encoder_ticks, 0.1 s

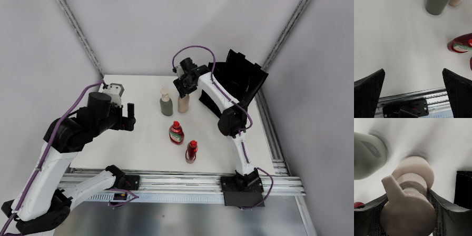R joints 31 136 136 -60 -4 -6, 468 -20 152, 40 32 -86, 61 -79 -1, 48. L joints -31 53 80 -68 -17 -13, 199 235 323, 76 -13 -63, -18 -98 -1, 86. Camera -119 11 855, 51 1 -86, 2 -100 0
2396,3596,3600,1367,2001,1982,48,1694,2651,2955,1270,1856,1901,86

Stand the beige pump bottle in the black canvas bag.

2394,3562,3598,1388,1997,1979,5,1694,2651,2955,1270,1856,1901,86
